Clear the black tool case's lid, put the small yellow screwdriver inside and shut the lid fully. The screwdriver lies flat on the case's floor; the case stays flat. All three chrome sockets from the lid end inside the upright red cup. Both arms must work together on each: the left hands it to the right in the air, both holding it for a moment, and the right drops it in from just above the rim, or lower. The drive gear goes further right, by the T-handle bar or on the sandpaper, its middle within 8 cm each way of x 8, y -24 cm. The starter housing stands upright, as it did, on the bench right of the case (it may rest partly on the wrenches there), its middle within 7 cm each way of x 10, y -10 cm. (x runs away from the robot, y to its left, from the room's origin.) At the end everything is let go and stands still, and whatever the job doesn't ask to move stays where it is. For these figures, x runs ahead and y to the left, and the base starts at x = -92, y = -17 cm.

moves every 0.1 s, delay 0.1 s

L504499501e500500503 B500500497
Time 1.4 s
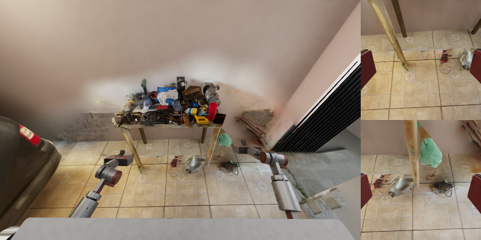C543 R611694390502568574600498498084e613654252 L401704375500568574600502498084e394656238 E500543

R499504497 L515499504497503499500e500500510
R499504497 L530496510495508498500e502499522
R499503498 L546490514494511498500e503498532
L558485513492514498500e504496540
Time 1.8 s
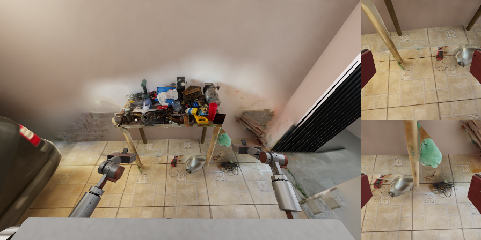C543 R611694390502567574600498498084e613654252 L409702378506571570600500491084e395656244 E500543

L567478510490519499500e505493547
L574472505490523501500e505489553
L575467497490526502500e506485555
L572463488490530504500e507481557
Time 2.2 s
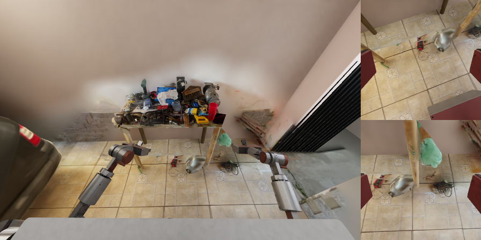C543 R611694390502568574600498498084e613654252 L438692381524581554593498463084e397652264 E500543

L565459480490532507500e508476557
L554458473491533510500e508472556
L542460468492534511500e507470551
L528463466493532512500e507470545
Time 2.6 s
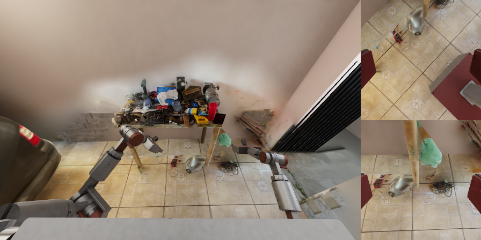C543 R611694390502568574600498498084e613654252 L464675371533590528565499424084e401642287 E500543

L515467469495529513500e506471539
L506470472496526513500e505472533
L500476477496521511500e504476526
L497483483497516508500e503482519
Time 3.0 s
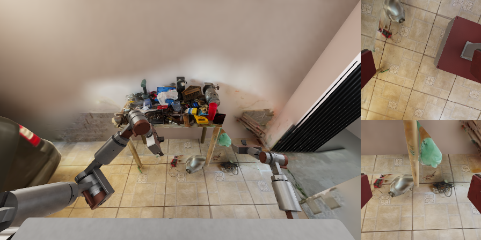C543 R611694390502568574600498498084e613654252 L470661358522597508530501405084e404631303 E500543

L497491491498510505500e501490510
L499498497499504502500e500496504
hold
L500502499
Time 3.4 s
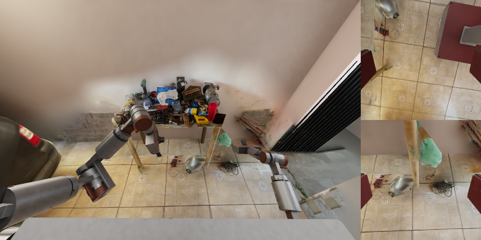C543 R611694390502568574600498498084e613654252 L469657355517598504518501402084e405626307 E500543

L500502499
L500502499
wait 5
R497498499501498500500e502500498
R486492494503493499500e508501490
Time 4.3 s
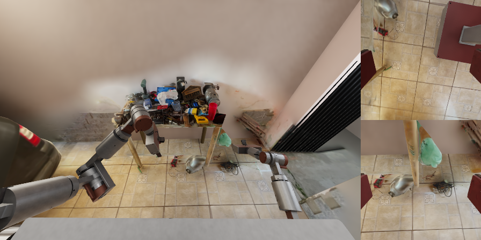C543 R611694390502568574600498498084e613654252 L469657354517599504518501402084e405626307 E500543

R470486486505487499500e515501480
R455481475507482499500e521501471
R441479463508478500500e525499464
R430478449508475501500e528497461
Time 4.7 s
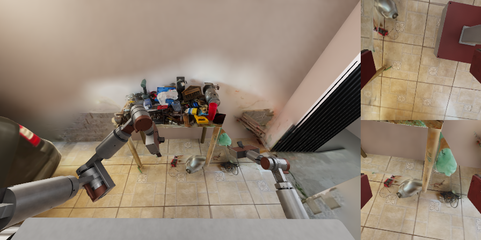C543 R598688384490562578599497516084e619654245 L469657354517599504518501402084e405626307 E500543

R425477436507473502500e529494459
R425478428506473504500e528491461
R430479425504476505500e526490464
R444481430502480505500e522490471
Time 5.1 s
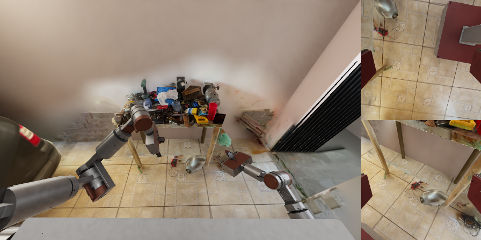C543 R563677355454551572583496556084e631652227 L469657354517599504518501402084e405626307 E500543

R459485444502485505500e517491477
R476491465501491504500e511494486
R492497487500497501500e504498495
R499499497
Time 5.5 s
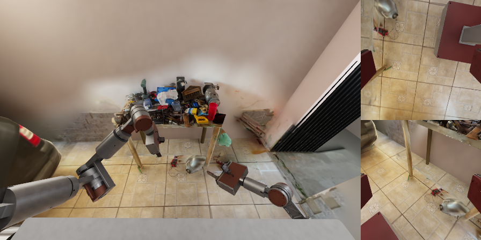C543 R547671335437547563571499571084e638648218 L469657354517599504518501402084e405626307 E500543

hold
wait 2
B505501500
B510502500
B514504500
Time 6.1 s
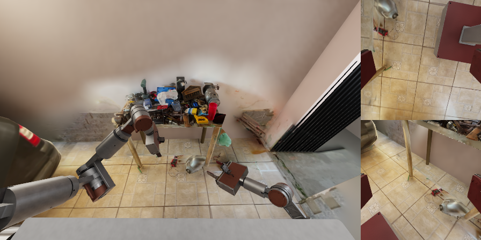C543 R547671335437546563570499571084e638648218 L469657355517599504518501402084e405626308 E500543

B518505500
B519505500
B519505500
B519505500
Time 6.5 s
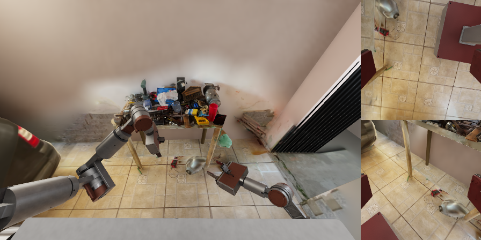C543 R548675336438546563571499571084e639653219 L471661356517599504518501402084e406630309 E500543

B519505500
B519506500
B520506500
B520506500
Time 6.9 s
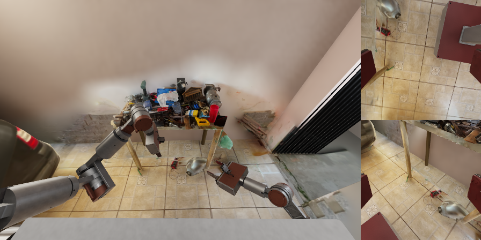C543 R544670335437546563570499571084e635647218 L466656355517599504518501402084e402625308 E500543

B520505500
B520505500
B519505500
B519505500
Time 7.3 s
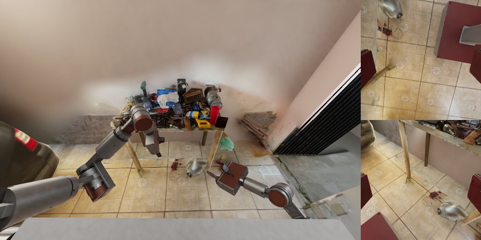C543 R545672336437546562570499571084e636650220 L467658355517599504518501402084e403628308 E500543

B519506501
B519506500
B519506500
B520506500
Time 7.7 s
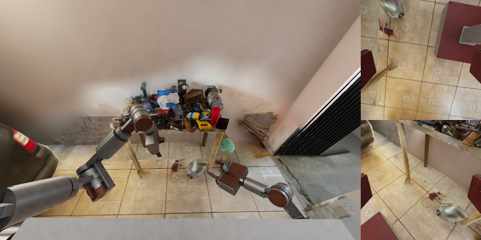C543 R544672334438546563571499570084e634650217 L467658355517599504517501401084e402628308 E500543

B520505500
B520505500
B520505500
B519505500
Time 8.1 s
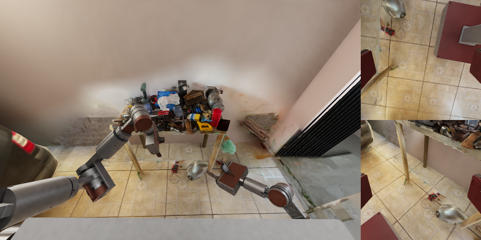C543 R545672336437546563570499571084e636649219 L468658355517599504518501402084e403627308 E500543

B519506500
B519506500
B519506500
B519505500
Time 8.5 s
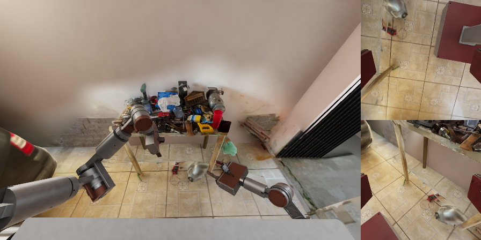C543 R547673334437546563570499571084e638651218 L470659354517599504518501402084e405628307 E500543

B519505500
B520505500
B520505500
B520506500
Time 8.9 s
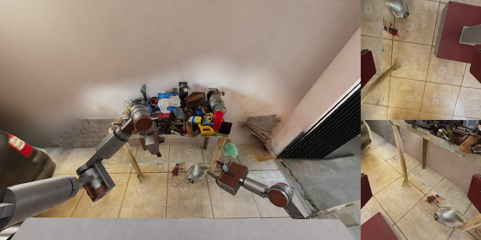C541 R546668340438546563571499571084e637646224 L468654361517599504518501402084e404623314 E500543

B520506500
B519506500
B519505500
B519505500
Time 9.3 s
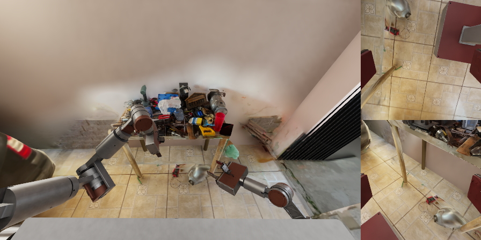C543 R546668336438546563571499570084e636645219 L468654356517599504517501401084e403623310 E500543

B519505500
B519505500
B519506500
B519506500
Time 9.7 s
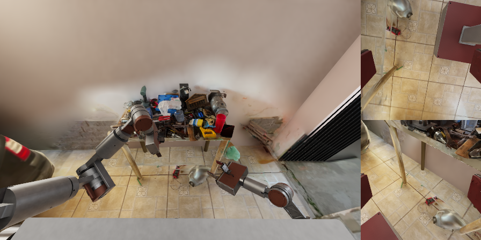C543 R544676334438546563571499571084e634653217 L466662354517599504518501402084e402631307 E500543

B520506500
B520505500
B520505500
B520505500
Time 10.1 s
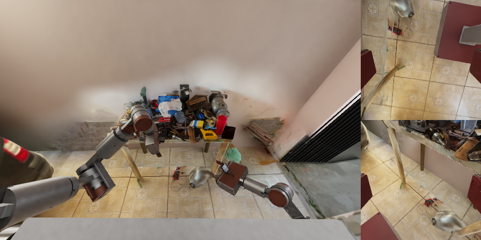C543 R546672336438546563571499571084e636650219 L468658356517599504517501401084e403627310 E500543

B519505500
B519506500
B519506500
B519506500
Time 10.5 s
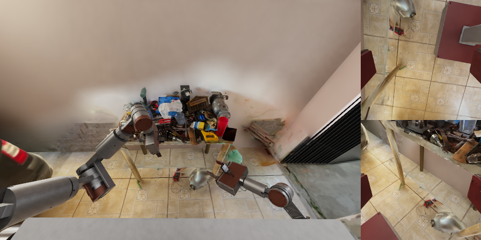C543 R547672335438546563571499570084e637649218 L470658355517599504517501401084e405627308 E500543

B520505500
B520505500
B520505500
B519505500
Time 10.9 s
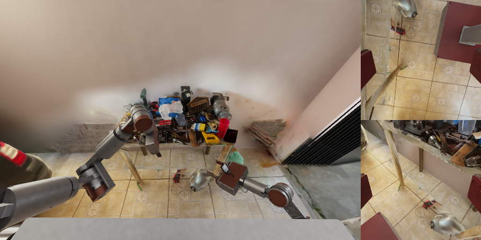C543 R543672336438546563571499571084e634650219 L466658356517599504518501402084e401627309 E500543

B519506500
B519506500
B519506500
B520506500
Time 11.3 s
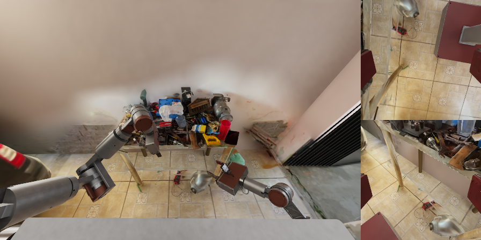C543 R545672336438546563571499570084e635650219 L467658357517599504517501401084e403627310 E500543

B520505500
B520505500
B519505500
B519505500
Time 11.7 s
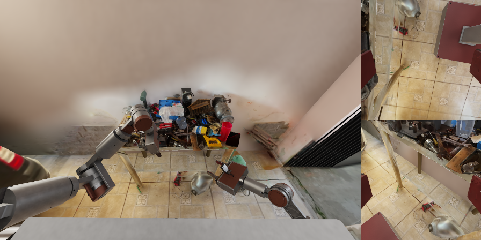C543 R546675331437546562570499571084e638653215 L468661350517599504518501402084e404630303 E500543

B519506500
B519506500
B519506500
B520505500
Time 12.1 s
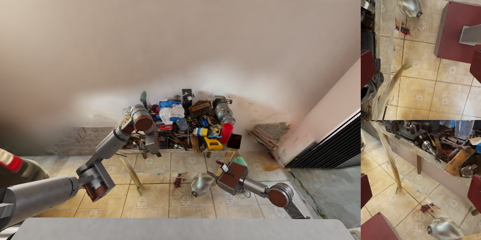C543 R544672336437546563570499571084e635649220 L466658356517599504518501402084e401627308 E500543

B520505500
B520505500
B519505500
B519506500
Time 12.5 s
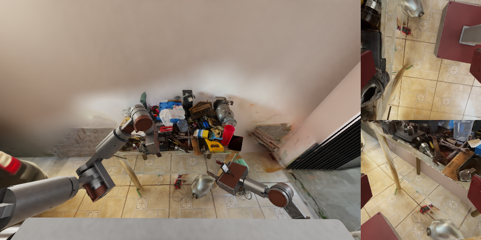C543 R542674334438546563571499570084e632651217 L465660355517599504517501401084e400629308 E500543

B519506500
B519506500
B520505500
B520505500
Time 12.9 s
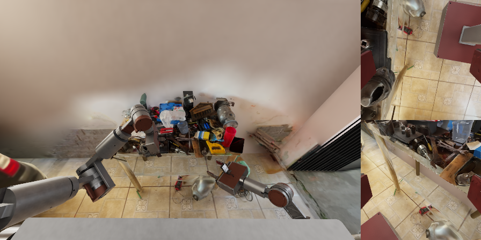C543 R544672333437546563570499571084e635649217 L466658353517599504518501402084e402627306 E500543

B520505500
B519505500
B519506500
B519506500
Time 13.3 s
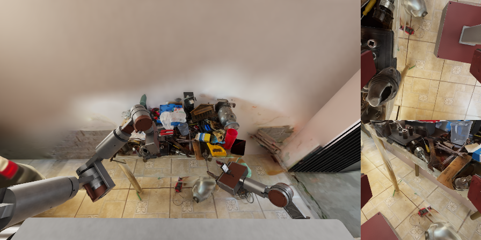C543 R545677336438546563571499571084e635654219 L468663356517599504517501401084e403632310 E500543

B519506500
B520505500
B520505500
B520505500
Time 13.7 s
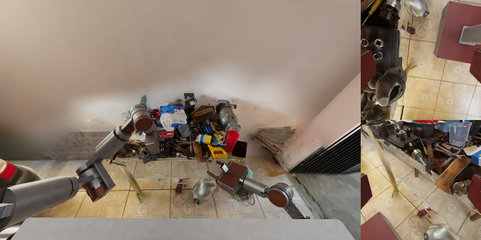C543 R549673334438546563571499571084e639651217 L471659354517599504517501402084e407629307 E500543

B519505500
B519506500
B519506500
B519506500
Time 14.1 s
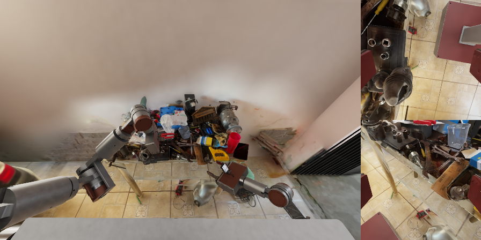C543 R545668335438546563571499571084e635646218 L467654355517599504517501402084e403623308 E500543

B519505500
B520505500
B520505500
B520505500
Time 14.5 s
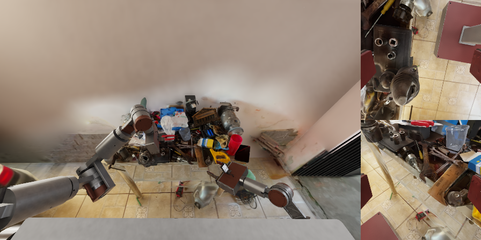C542 R545670336438546563571499571084e635647219 L467656356517599504518501402084e403625309 E500543

B519506500
B519506500
B519506500
B519505500
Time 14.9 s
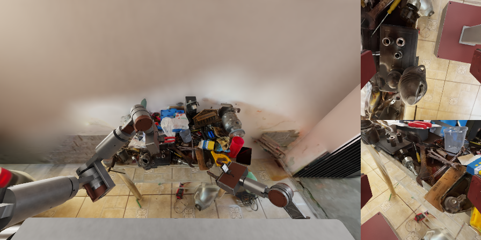C542 R545671337439546564572499570084e634648219 L468657358517599503516501401084e403626312 E500543

B520505500
B520505500
B520505500
B519506500
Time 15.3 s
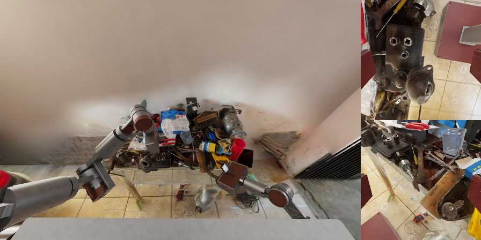C542 R547673334438546563571499570084e637651217 L469659355517599504517501401084e404629308 E500543

B519506500
B519506500
B519505500
B520505500
